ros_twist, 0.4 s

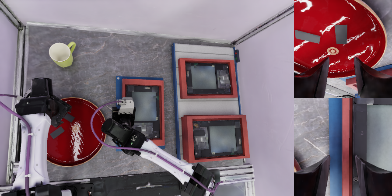R 352 85 42, 73 -2 -68, 1 -100 4, 44. L 336 330 83, 1 3 -100, 84 -55 0, 44. Camera 307 171 900, 13 -23 -96, -1 -97 23

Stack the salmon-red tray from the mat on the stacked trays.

right_twist: {linear: {x: 0.000, y: 0.000, z: 0.003}, angular: {x: 0.00, y: 0.00, z: 0.00}}
right_gripper: {position: 0.008}
left_twist: {linear: {x: 0.000, y: 0.000, z: 0.000}, angular: {x: 0.00, y: 0.00, z: 0.00}}
left_gripper: {position: 0.044}
